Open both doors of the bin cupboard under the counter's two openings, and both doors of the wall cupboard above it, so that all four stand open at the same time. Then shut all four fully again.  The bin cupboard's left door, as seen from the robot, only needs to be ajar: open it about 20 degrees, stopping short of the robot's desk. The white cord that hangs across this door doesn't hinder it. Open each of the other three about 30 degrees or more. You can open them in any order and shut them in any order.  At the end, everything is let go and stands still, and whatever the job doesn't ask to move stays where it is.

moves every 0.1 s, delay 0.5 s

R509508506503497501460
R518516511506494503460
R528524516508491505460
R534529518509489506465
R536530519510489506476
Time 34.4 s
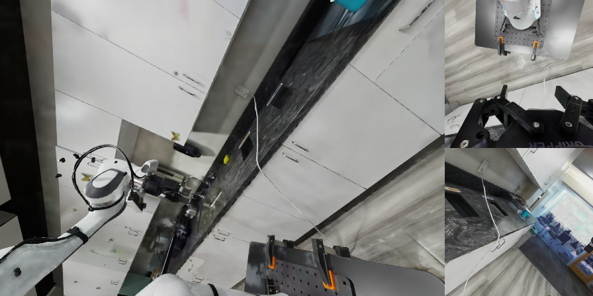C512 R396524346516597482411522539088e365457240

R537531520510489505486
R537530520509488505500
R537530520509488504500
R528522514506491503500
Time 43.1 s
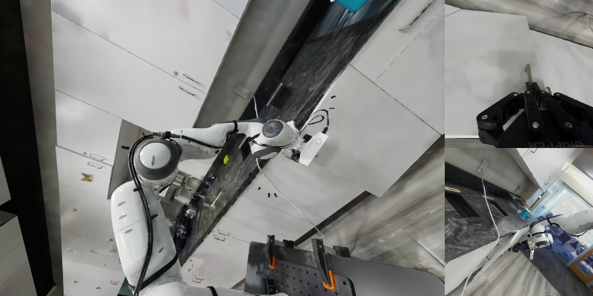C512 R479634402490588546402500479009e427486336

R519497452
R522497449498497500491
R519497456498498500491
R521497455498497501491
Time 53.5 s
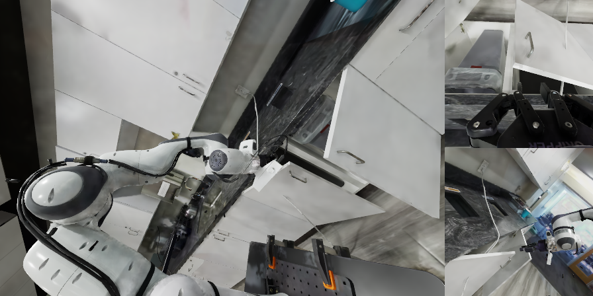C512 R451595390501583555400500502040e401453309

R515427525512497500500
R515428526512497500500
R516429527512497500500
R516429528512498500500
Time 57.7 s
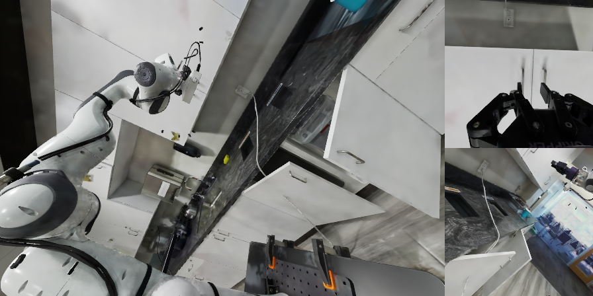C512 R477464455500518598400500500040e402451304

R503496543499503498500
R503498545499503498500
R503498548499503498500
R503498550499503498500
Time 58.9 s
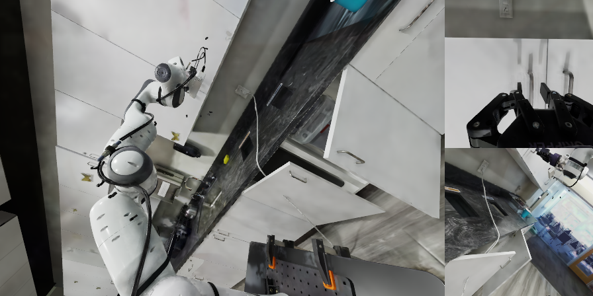C512 R478464491499519598400497500039e412475335

R505494468497499497491
R506495453496497497491
R508495444496496498491
R511494436496496498491
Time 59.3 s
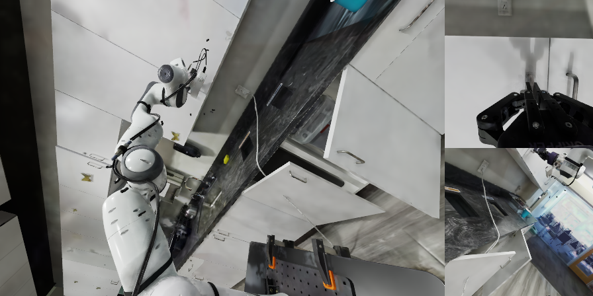C512 R478465494499518598400498499009e413480338

R513494433496496498491
R515494431497497498491
R514494443498498498491
R517494444498499498491
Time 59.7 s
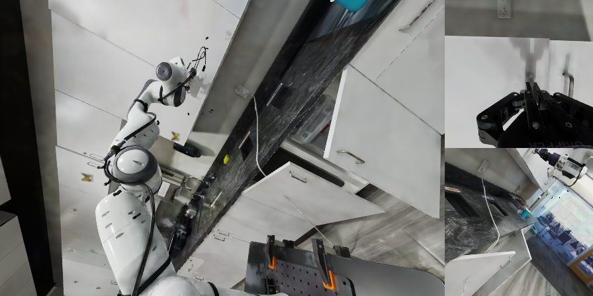C512 R478465490496520598400498496009e413475335

R519494443498499498491
R521494440498498498491
R519494450498499498491
R521494449498499497491
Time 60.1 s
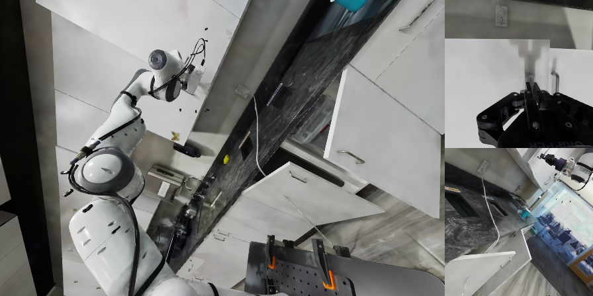C512 R480465477489525596401498489009e412465325

R523494449497499497491
R526494446497498497491
R523494454497499497491
R525494454497499496491
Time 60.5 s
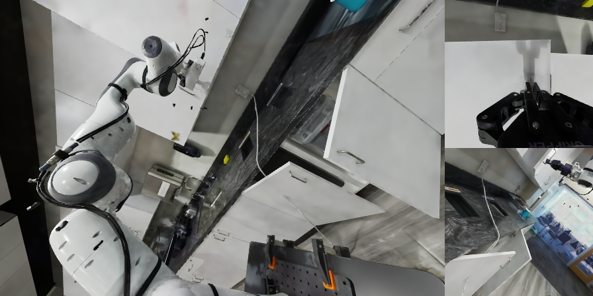C512 R483465464484527595401498484010e412460317

R527493454497499496491
R527493455497499496491
R526493459498499497491
R523493464498499497491
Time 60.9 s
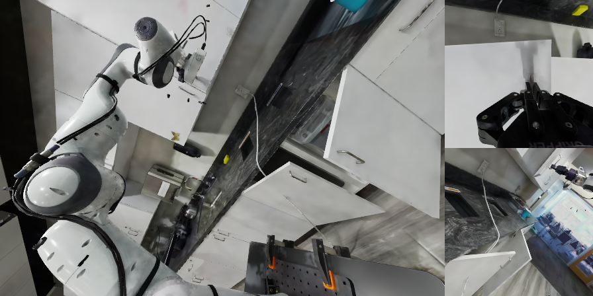C512 R488465453479529593402497479010e413458312

R516493476498500497530
R508493486498500497530
R504493482499500497530
R500496474498499497520
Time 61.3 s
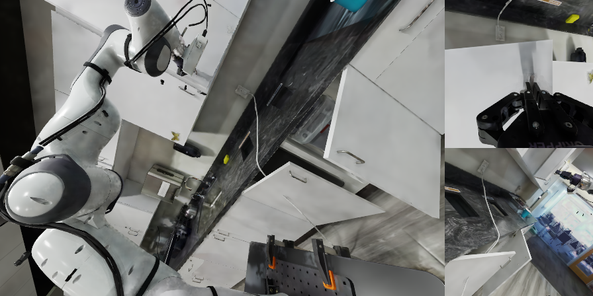C512 R494465442476532592403497476010e415457308

R493497462497500498510
R485496452496500498500
R477496447496500498500
R464496452496500498500
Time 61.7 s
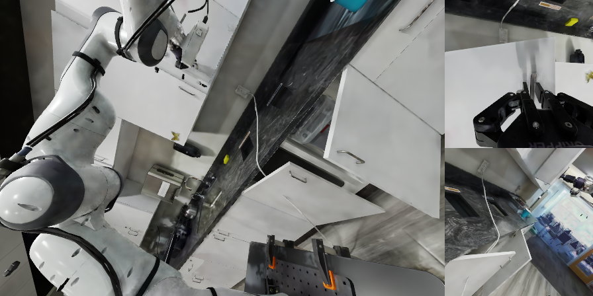C512 R500464435477532592403498476025e417456306

R453498458496501498500
R446499464495502499500
R455502475496502499500
R452503484496503500500
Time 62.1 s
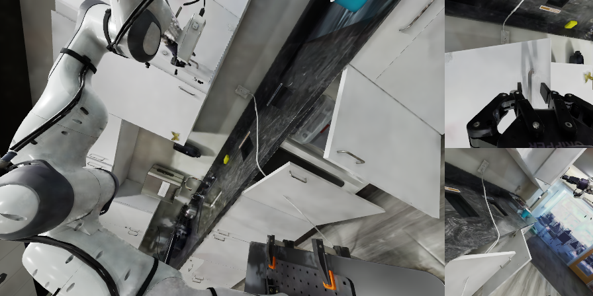C512 R502462427478534591403499477040e415454302

R451504490496504500500
R447504495495505500500
R456503495496505500500
R457502499497505500500
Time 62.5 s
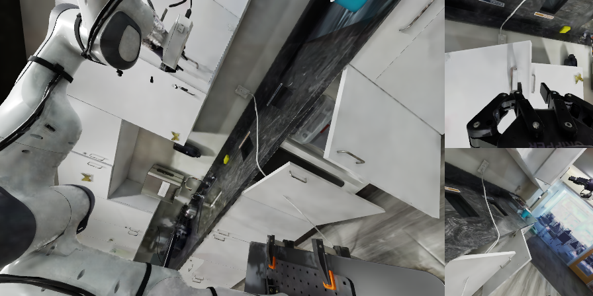C512 R493459417479537590403501477040e407449292

R458502503497506500500
R456502508496506500500e475498480
R464503506497505500500e480498484
R468503511497506500500
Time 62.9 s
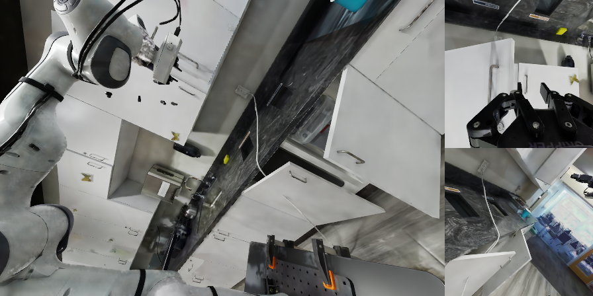C512 R480458416481540590402500479040e400446283

R473503515497507500500
R472503521497508499500
R478503516498506499500
R482503521499507499500
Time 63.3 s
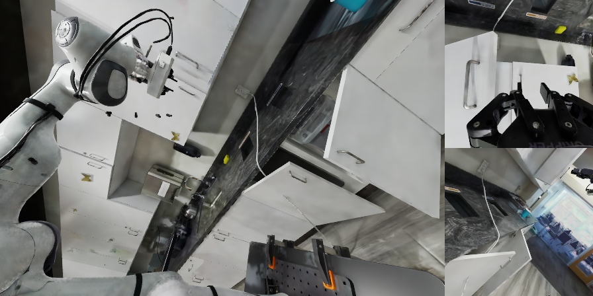C512 R468456420484542590402500483040e394445279

R487503527499507500500
R487503535499508500500
R490502530499507499500
R495500536500507499500
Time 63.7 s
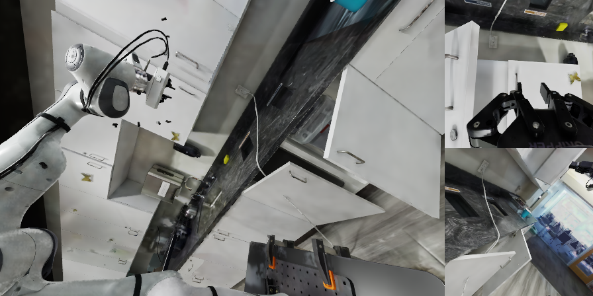C512 R459455427488543590401499487040e392445279

R500499540501508499500
R502498544502509499500
R502499539502507499500
R503499536502507499500
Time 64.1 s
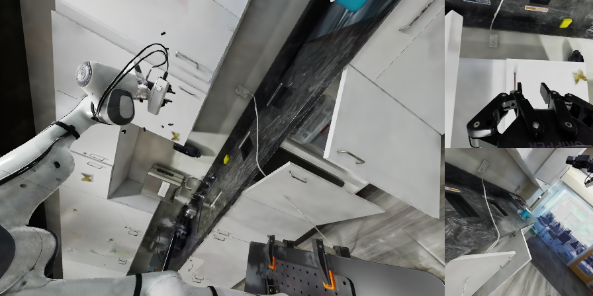C512 R453455435493543590400499492040e391445282

R506498531502506499500
R507497528502506499500
R505497525501505499500
R504497521501505498500
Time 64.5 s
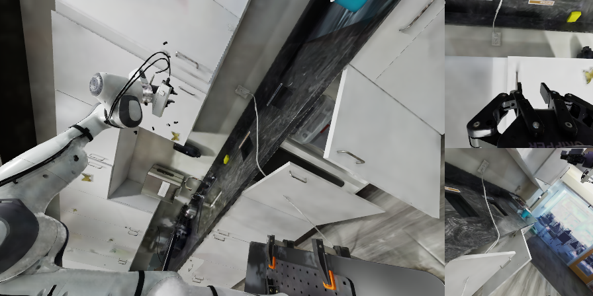C512 R452456446499542591400499499040e393446288

R502497518501504498500
R501497516502504498500
R501497515501503498500
R500497514501503498500
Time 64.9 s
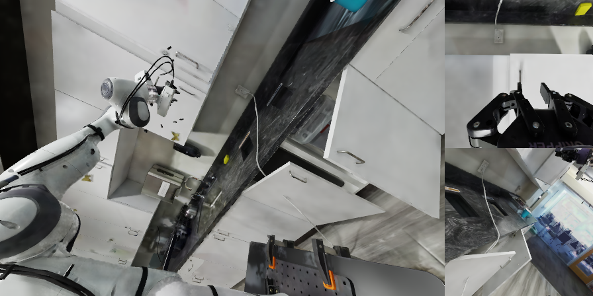C512 R453456454503541591400499504040e396447295

R500497514501503499500
R500497511501503499500
R499497508
R498497506
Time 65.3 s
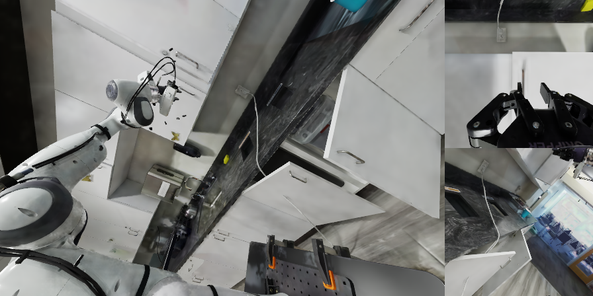C512 R454457458506540591400499507040e397449299

R498496504
R497496503
R498497503
R499499501
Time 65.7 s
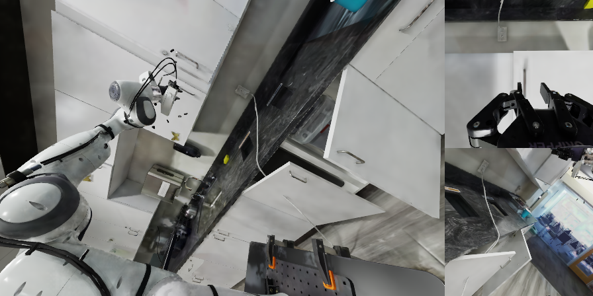C512 R455457461507540591400498509040e398449301

hold
R503501499
R502501499
hold
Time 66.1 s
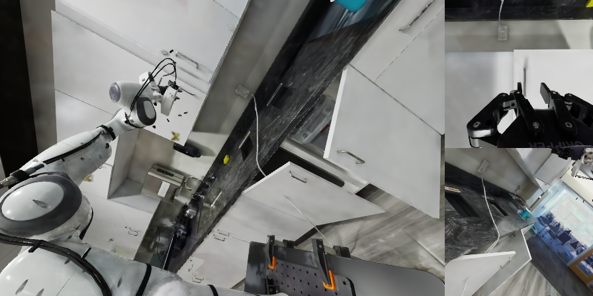C512 R455456462509539592400499510040e398450302

hold
hold
hold
hold
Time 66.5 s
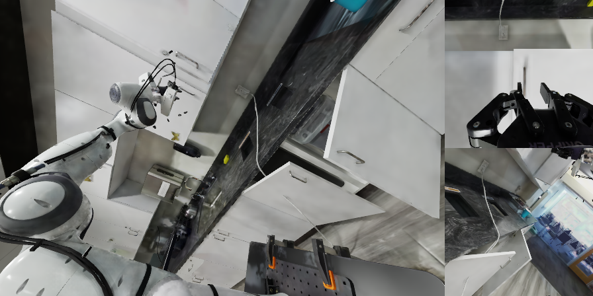C512 R455456462509539592401500510040e398450302

hold
R502502514
R503504528
R505506541
R507508550
R509508554
R509505543
R509504543
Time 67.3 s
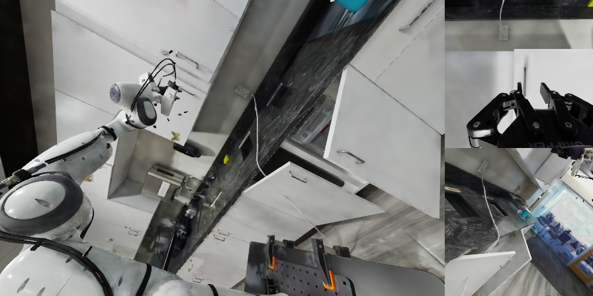C512 R455456463509539592401500510040e398450303

R509505544
R508505546
R507507543
R507507538
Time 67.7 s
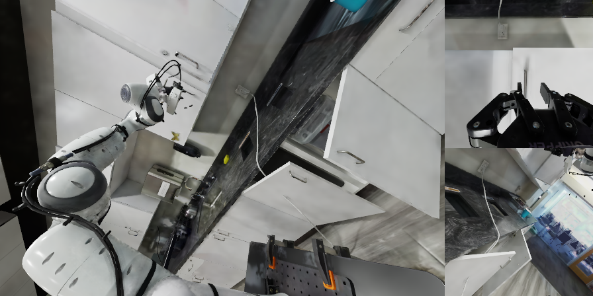C512 R455460475510540591401500510040e402455314

R507504526501499500460
R506499516501499500460
R505497507500499501464
R504495501500499501474
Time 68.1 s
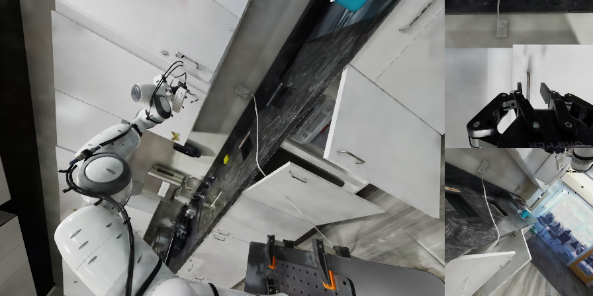C512 R456462487510539591401500511040e405463325

R502496489498500501484
R500496480498501501491
R497497465497502501491
R494497451496503502491
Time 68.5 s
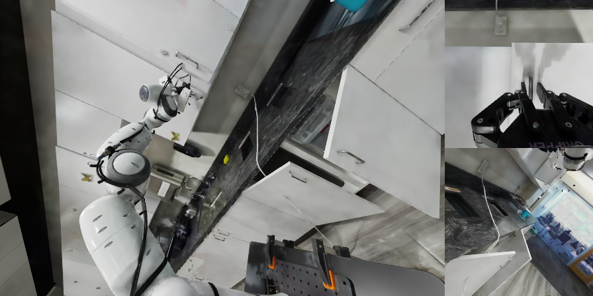C512 R457465495510538592401501511021e407470332

R491497441495503502491
R487497434495504502491
R484497430495504502491
R482496429496504502491
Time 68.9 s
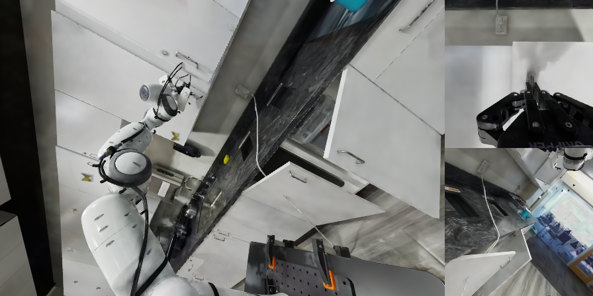C512 R458465495510538592401501511010e407470332

R483496440497503501491
R481496441497503501491
R478496441497503501491
R476496439497504501491
